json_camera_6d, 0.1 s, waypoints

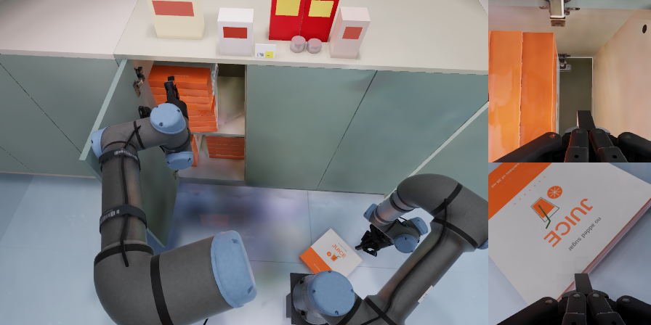R 558 418 1373, -59 50 64, 9 -74 66, 0. L -238 -269 919, -20 -86 47, -2 -48 -88, 0. Camera 1454, 0 -52 -86
{"right": {"position": [0.558, 0.418, 1.373], "rotation": [-0.804, -0.447, -0.392, 0.090, -0.743, 0.663], "gripper": 0.000}, "left": {"position": [-0.238, -0.269, 0.919], "rotation": [-0.979, 0.186, -0.084, -0.016, -0.478, -0.878], "gripper": 0.000}}

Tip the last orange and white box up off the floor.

{"right": {"position": [0.579, 0.469, 1.341], "rotation": [-0.579, -0.796, -0.174, 0.492, -0.512, 0.704], "gripper": 0.000}, "left": {"position": [-0.238, -0.269, 0.918], "rotation": [-0.978, 0.193, -0.084, -0.017, -0.472, -0.881], "gripper": 0.000}}
